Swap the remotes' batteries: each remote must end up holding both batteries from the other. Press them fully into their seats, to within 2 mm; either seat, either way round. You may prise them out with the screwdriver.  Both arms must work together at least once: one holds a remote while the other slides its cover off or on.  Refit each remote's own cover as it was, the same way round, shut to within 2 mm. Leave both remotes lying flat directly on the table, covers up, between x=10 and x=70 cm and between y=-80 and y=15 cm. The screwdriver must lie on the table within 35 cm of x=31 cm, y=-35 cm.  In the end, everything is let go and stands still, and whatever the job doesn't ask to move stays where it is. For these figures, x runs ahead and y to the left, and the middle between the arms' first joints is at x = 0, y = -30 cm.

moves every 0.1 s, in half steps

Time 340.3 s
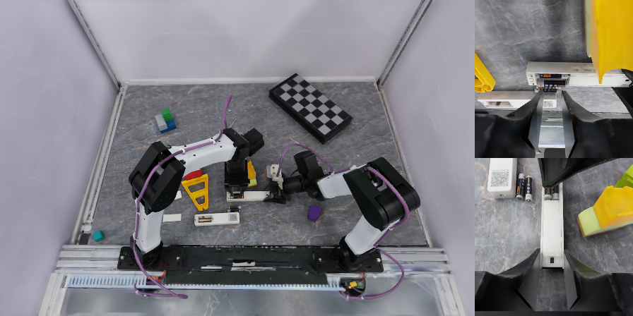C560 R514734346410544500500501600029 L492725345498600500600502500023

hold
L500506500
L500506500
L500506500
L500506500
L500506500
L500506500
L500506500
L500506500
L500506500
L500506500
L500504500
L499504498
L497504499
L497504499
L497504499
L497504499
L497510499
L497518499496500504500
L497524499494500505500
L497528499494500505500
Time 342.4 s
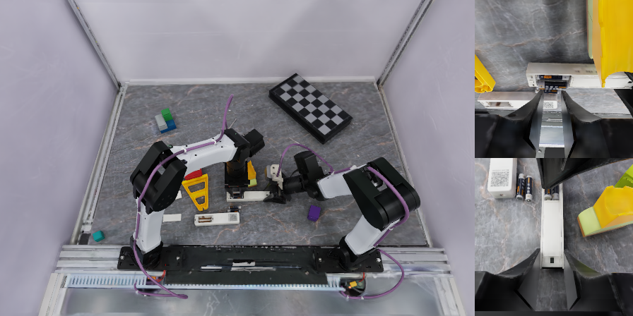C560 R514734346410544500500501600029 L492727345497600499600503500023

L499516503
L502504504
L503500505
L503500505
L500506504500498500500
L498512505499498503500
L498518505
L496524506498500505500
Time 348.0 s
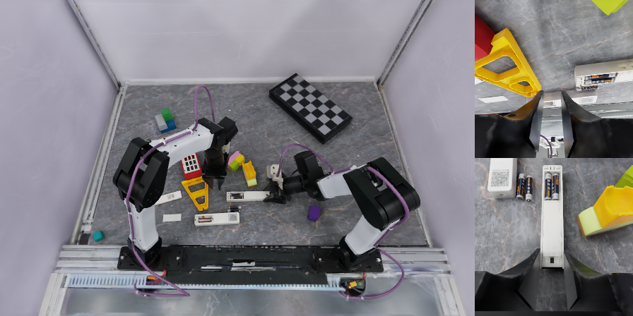C560 R514734346410544500500501600029 L473724351502600492598497483023

L432470507500532482520
L432472503499536480520
L423472498500540478515
L442474500502530481500
L439476499504532480500
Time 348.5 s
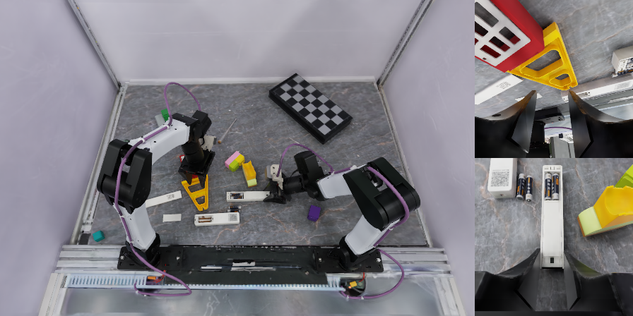C560 R514734346410544500500501600029 L458722354507599489595490470042

L439476495505536478500
L431478492504540476500
L419478489507540474500
L418478487510544470500
L432480485511542472500
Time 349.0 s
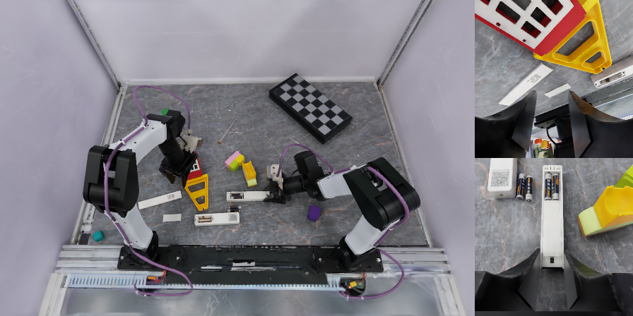C560 R514734346410544500500501600029 L443721353515598488586481453042

L435482481516546470500
L434484479520548468500
L452486479518542473500
L448486481524542472500
L449490478528546471500
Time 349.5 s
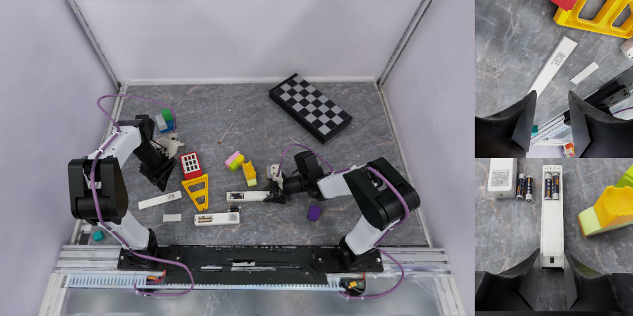C560 R514734346410544500500501600029 L427720350526596491570475433042

L446496469533550468500
L440496470538550468500
L452498470543552470500
L462500474547552472500
L485500483537542479500
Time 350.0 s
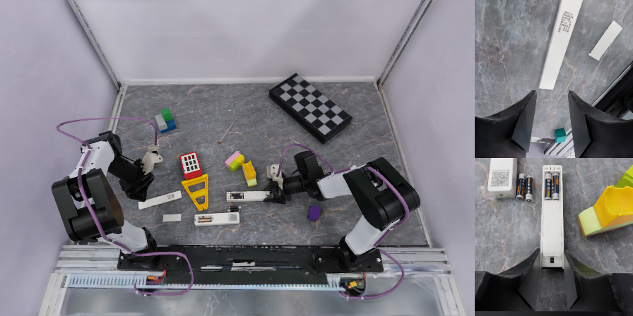C560 R514734346410544500500501600029 L413722344538593501550480416042

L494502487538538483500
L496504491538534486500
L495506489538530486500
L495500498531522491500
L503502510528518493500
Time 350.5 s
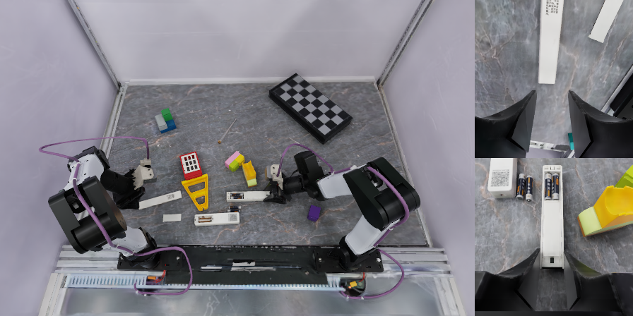C560 R514734346410543500500501600029 L409725340543590507535491407042

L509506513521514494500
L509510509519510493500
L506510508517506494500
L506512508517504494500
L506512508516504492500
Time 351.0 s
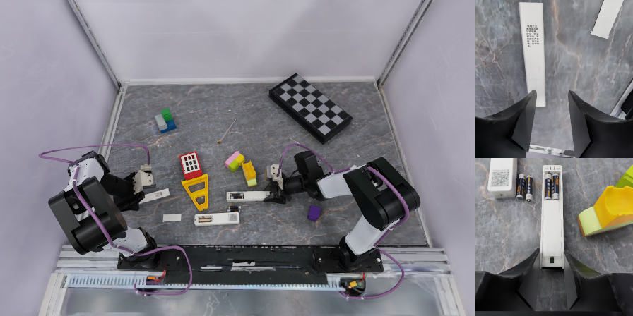C560 R514734346410543500500501600029 L409727339544589509529495404042

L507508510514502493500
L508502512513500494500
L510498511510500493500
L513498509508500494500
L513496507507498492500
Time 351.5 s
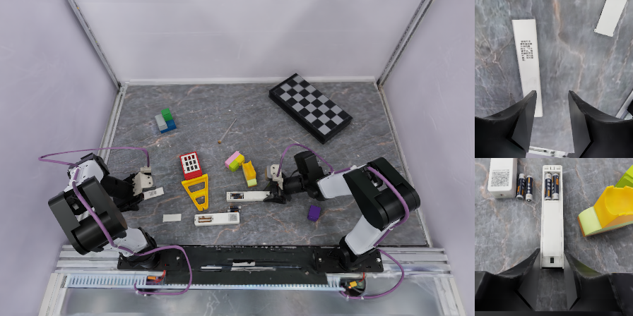C560 R514734346410543500500501600029 L408728340544589511527499404042

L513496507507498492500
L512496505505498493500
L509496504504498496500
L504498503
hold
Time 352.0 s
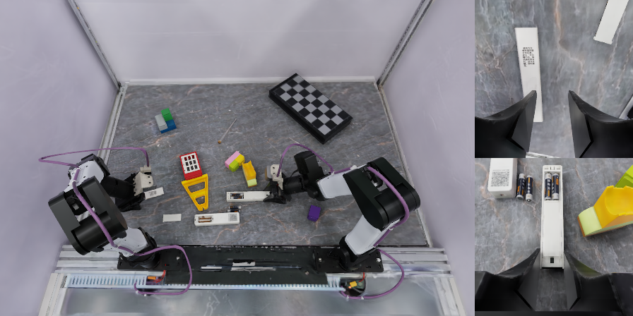C560 R514734346410543500500501600029 L410728341548587514528500404042

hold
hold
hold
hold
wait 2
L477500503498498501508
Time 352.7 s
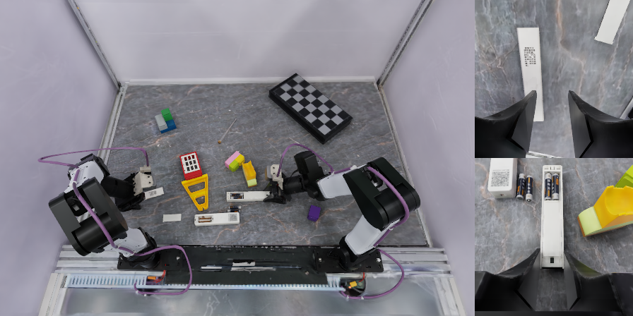C560 R514734346410543500500501600029 L410728341547587515528501404043

L454502507498494501508
L432502512498490501506
L422502519498492501500
L422500519499494503500
L431500514499498503500
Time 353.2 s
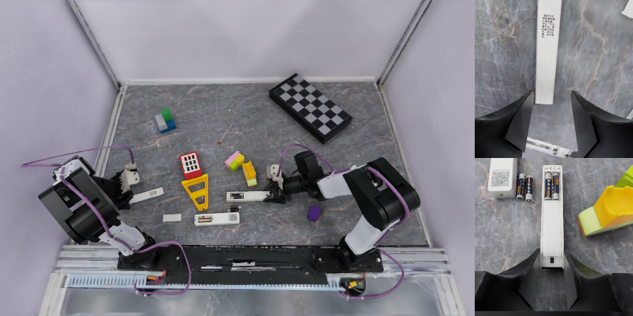C560 R514734346410543500500501600029 L399729342546586519536501407050

L446500509496500502500
L466498504
L482498500495504503500
L491508496494504501500
L493518495494504501500
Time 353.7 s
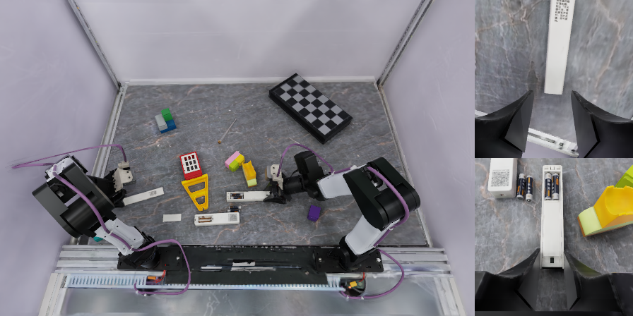C560 R514734346410543500500501600029 L394729344546586521538503408050

L493526495494504501500
L493530495495504503500
L493532495495504503500
L496532493494504501500
L495532494494502501500
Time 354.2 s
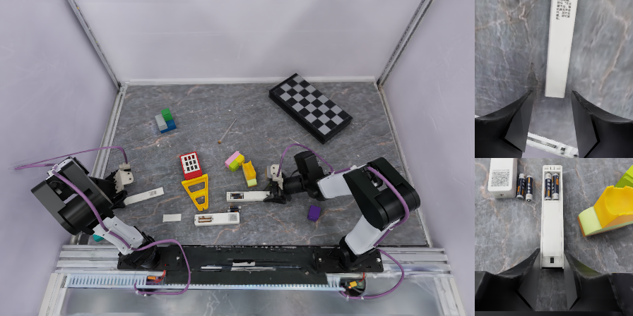C560 R514734346410543500500501600029 L393733345546586521537503407050

L496532491494502501500
L496528491494502501500
L496522491494502501500
L496516493494504501500
L498514492494504501500
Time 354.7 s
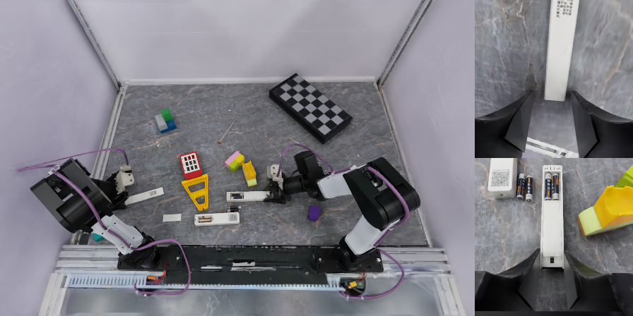C560 R514734346410543500500501600029 L393735344546586521538503407050

L498514492494504501500
L498514492494504501500
L498514492494504501500
L496514493494502501500
L496514493494502501500
L496514493494502501468
L496514493494504501468
L496512496496504502476
L494510496497504504490
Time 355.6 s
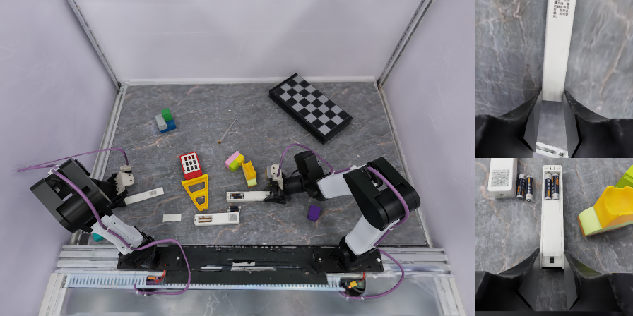C560 R514734346410543500500501600029 L393735344547586520538501407029

L494508496497504504490
L494508496497502504490
L494508496
L494508496
L494508496
L494508496
L495508498
L495508498
L494508496
L494508496
L495508498
L495508498
L495508498
L495508498
L494508496
L496482497
L499456498
L501432497
L504408498
L533408504501504502490
L566422503
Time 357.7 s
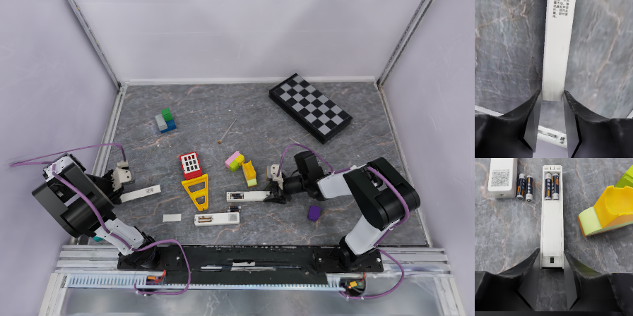C560 R514734346410543500500501600029 L393727344544588519535503407029

L577446497498506496490
L589464491495502494490
L597478488494500492490
L605482490496500491490
L608480497499500494490
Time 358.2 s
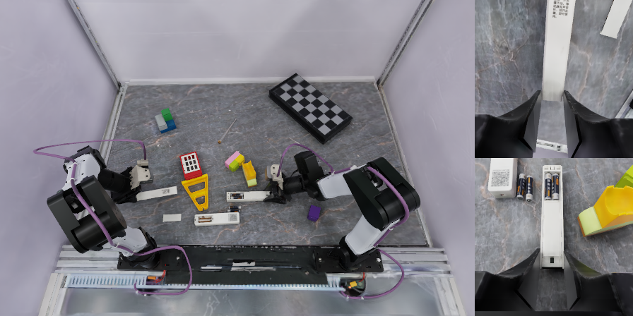C560 R514734346410543500500501600029 L409723344545588513527500404029

L603478505504496494490
L602478507503496492490
L603480509504494491490
L606480510504494489490
L606482510504494489490
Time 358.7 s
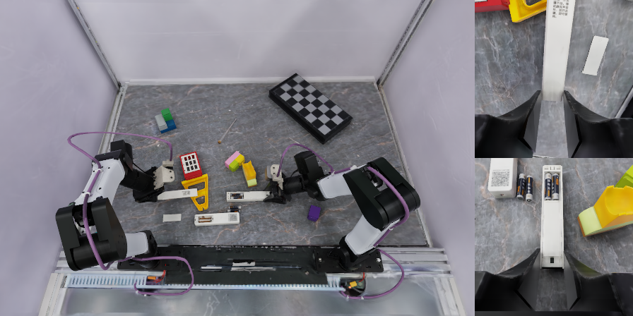C560 R514734346410543500500501600029 L425723344544589510521501402029

L607480509503494487490
L606480510503494487490
L605482508503494487490
L605480508502494490490
L604480511504494489490
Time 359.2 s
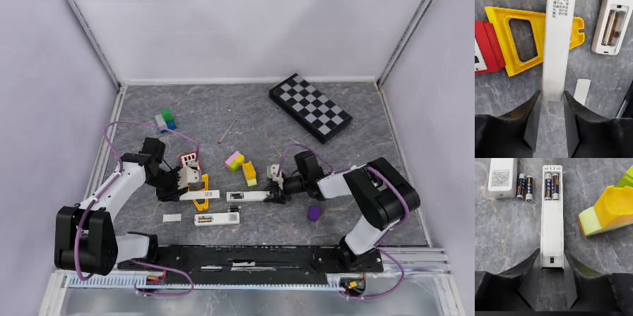C560 R514734346410543500500501600029 L444722344546588507515500401029

L599480511503494492490
L599482515504492494490
L598482518504494494490
L601478523505494493490
L606468532509494491490
